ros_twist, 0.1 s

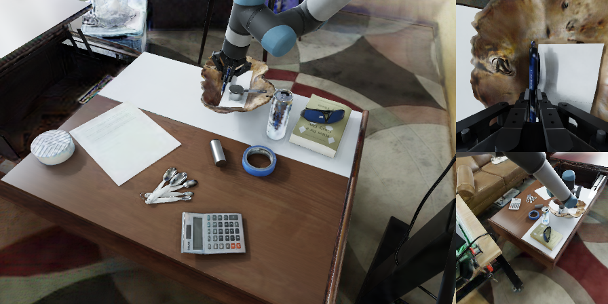R 821 -71 85, 24 -1 -97, -87 -44 -21, 7. Camera 337 610 691, 37 -53 -76, -81 -59 3

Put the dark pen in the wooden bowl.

twist: {linear: {x: -0.001, y: -0.002, z: 0.010}, angular: {x: 0.00, y: 0.00, z: 0.00}}
gripper: {position: 0.026}
